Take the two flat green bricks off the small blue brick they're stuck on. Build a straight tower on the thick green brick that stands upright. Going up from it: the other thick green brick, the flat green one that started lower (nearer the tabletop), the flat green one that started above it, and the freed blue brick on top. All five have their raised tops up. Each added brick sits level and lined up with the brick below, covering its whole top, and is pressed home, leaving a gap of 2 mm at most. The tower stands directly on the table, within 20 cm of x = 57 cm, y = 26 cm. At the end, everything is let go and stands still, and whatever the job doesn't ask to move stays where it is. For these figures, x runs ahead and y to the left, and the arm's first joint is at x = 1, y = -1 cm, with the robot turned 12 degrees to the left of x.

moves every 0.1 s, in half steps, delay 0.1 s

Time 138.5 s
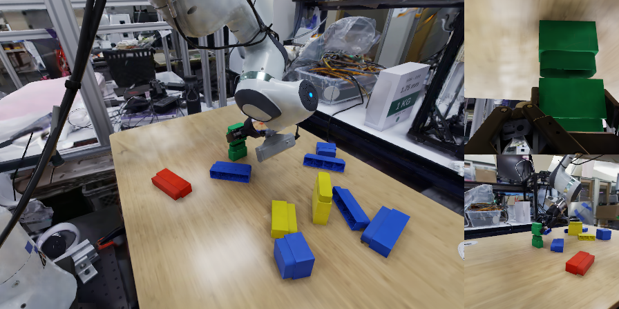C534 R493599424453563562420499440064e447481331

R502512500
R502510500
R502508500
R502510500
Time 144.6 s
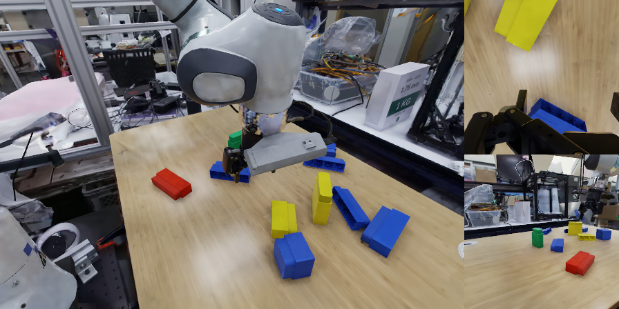C534 R503589350496598520404502471087e413457309

R470476315454536485500
R470478317454538485500
R472478319454538485500
R474480321454538485500
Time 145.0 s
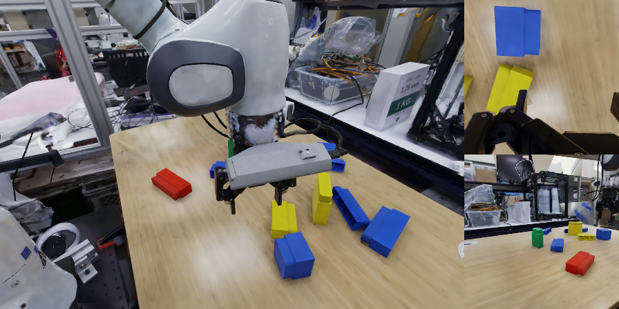C534 R503588323503600495401502483087e406455305

R474480323454536487500
R474482323452536490500
R472482323450536492500
R474482323450538494500
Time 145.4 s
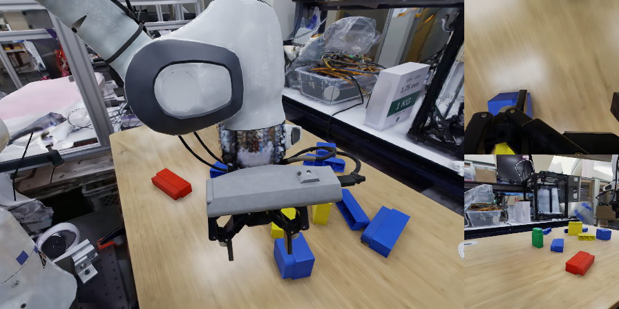C534 R502588300505596474400504494087e404455304

R476484323448538494500
R481498341452534496500
R487510360456532497500
R495524400468526497500
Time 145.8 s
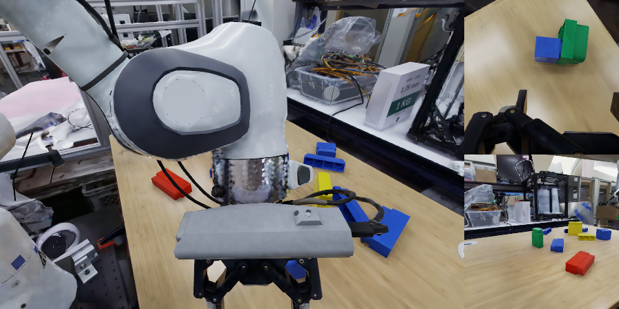C534 R499589273501586450400505507087e408456302

R500534432478520497500
R501522458486514494500
R501504472490512494500
R501490478492510492500
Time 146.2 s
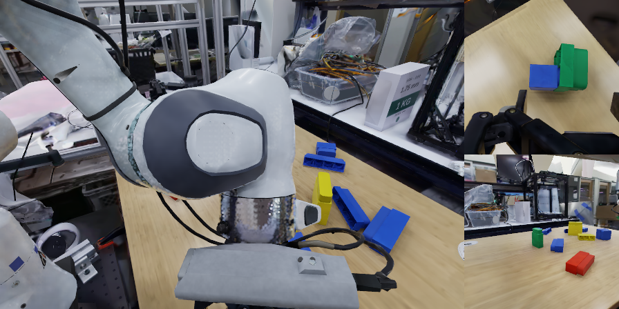C534 R499595267497583445401504512087e415457301

R501480480492508492500
R499478480492508492500
R497478480492508492500
R495480482494508494500
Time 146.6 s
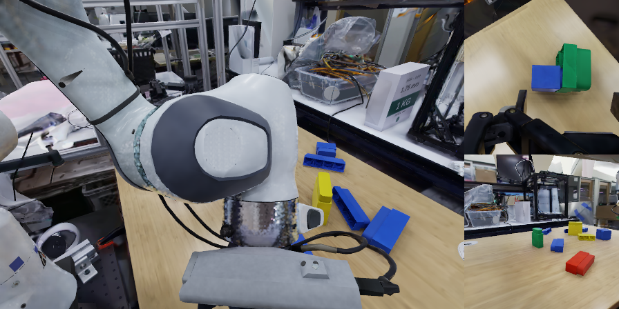C534 R500595266497582444401505513087e416458301

R494484486496506494500
R494486492
R494490496
R492496500
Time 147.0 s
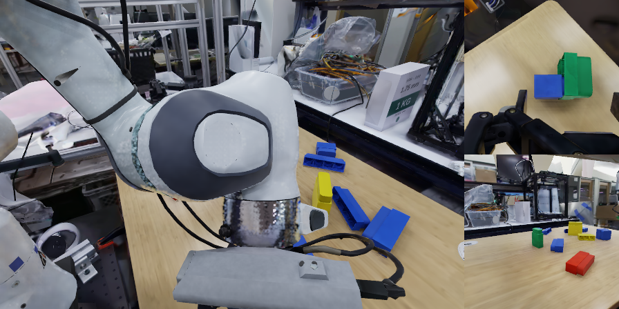C534 R500593264498581442402508515087e416457301

R492500502
R492504502
R494504502
R496502502
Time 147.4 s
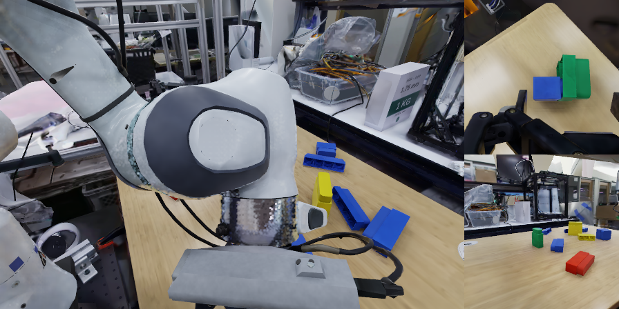C534 R499593264498581442402508516087e415457301

R500502504
hold
R504500504
R504502504
R504502504
R502502502
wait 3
R502510496
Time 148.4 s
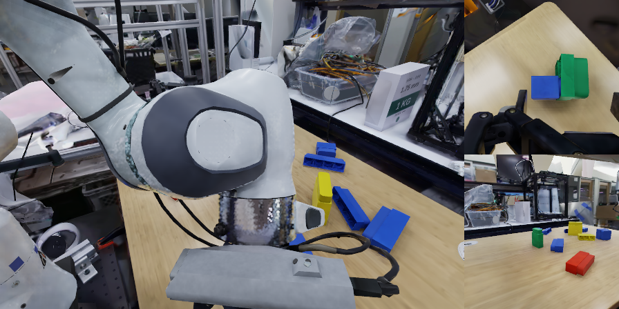C534 R499593264498581442402508515087e414457301

R504520494
R504534488
R503546484
R503554480
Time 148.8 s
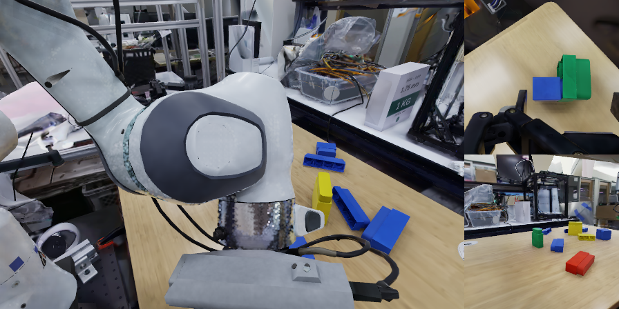C534 R499595263499581442402509515087e416457300

R505558476
R507554474
R509548474
R513538476
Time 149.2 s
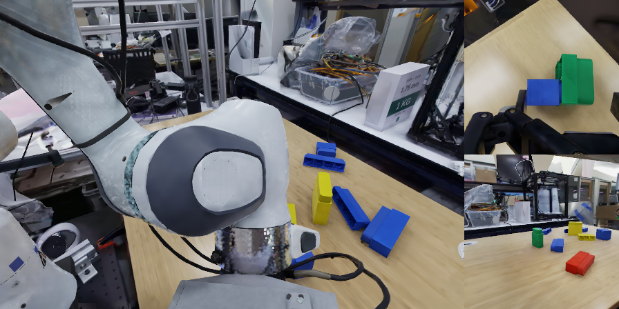C534 R498600261499581442401509515087e420459299

R515532477
R515524483
R516518487
R516512489
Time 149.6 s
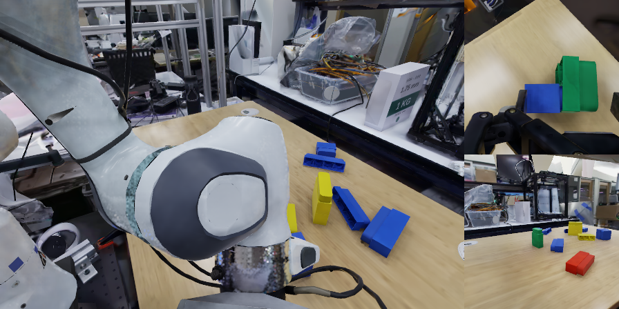C534 R498604259498581442401508515087e423460298

R514510492
R514510492
R512510492
R508510496
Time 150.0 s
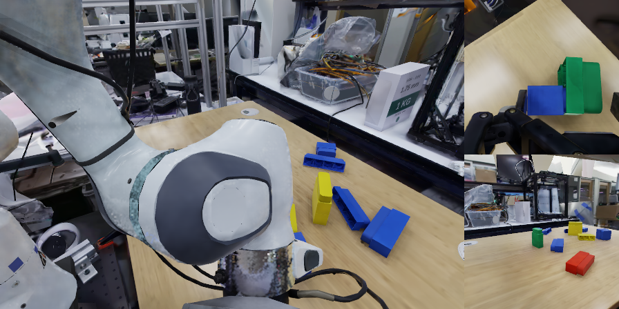C534 R499604258498581442402509515087e425460298

R506506500
hold
R500498504
R498496504
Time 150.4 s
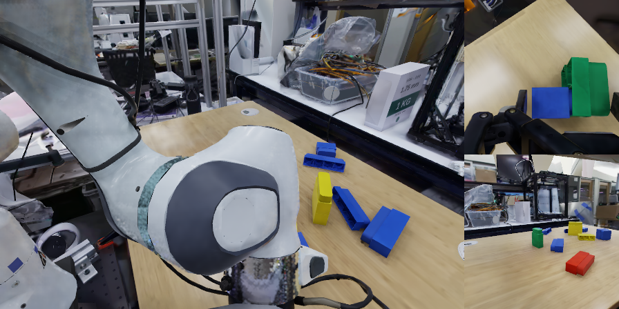C534 R500606257498582442402508515087e427461297

R496496502
R496496500
R496496498
R496496498
R496496500
R496496500
R496496500
R496500496
R494506490
R494512486
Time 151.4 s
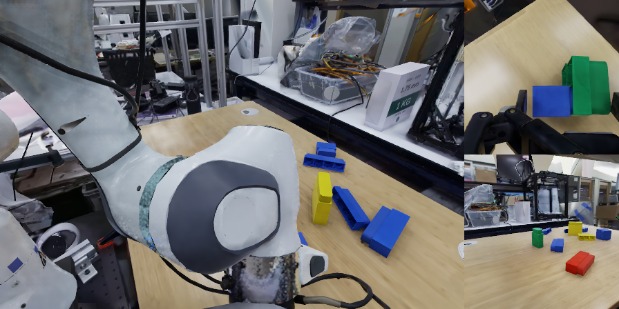C534 R500606257498582442402508515087e427461297

R493520484
R494524486
R496526488
R498524492
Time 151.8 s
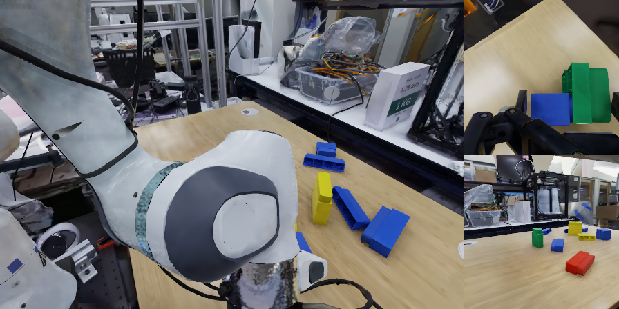C534 R499606255498581441402509515087e427462296

R500522492
R502518494
R502516496
R502514496502498498460
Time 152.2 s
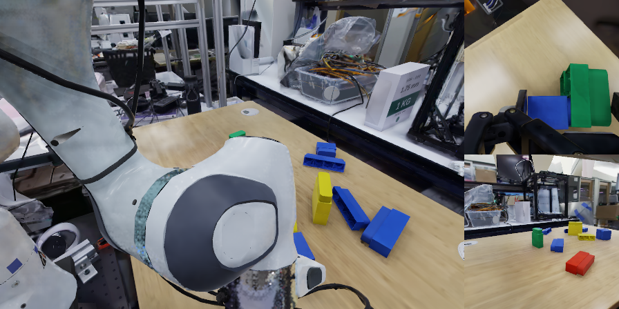C534 R499608255498581441402508515087e428462296

R504514498502498498460
R502512498502498500460
R500508500502500500460
R498508502502500502460
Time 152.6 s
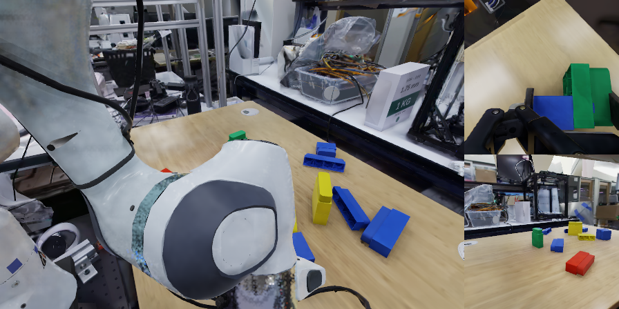C534 R499608254499581442402509515074e428462296

R498508502500500502460
R498508502500500502460
R498508502
R498508502
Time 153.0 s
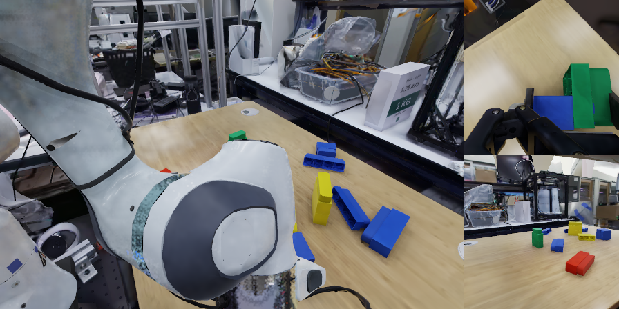C534 R499608254499581442402509515074e428462296

R498508502
R498508502
R495498516502506502490
R491488530502510502490
R482484565502530502490
